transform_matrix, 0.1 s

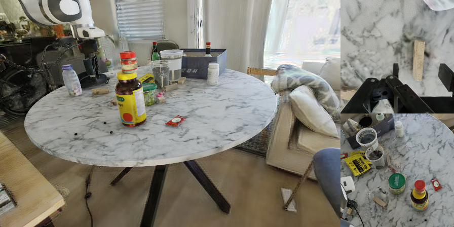R 504 102 74, 0 1 -100, 68 73 1, 61. Camera 92 -649 280, 69 57 -45, 61 -79 -6
matrix: -0.733 0.680 0.000 0.504 0.680 0.733 0.010 0.102 0.007 0.007 -1.000 0.074; gripper: 0.061

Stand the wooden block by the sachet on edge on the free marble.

matrix: -0.723 0.691 -0.003 0.520 0.691 0.723 -0.007 0.107 -0.003 -0.007 -1.000 0.048
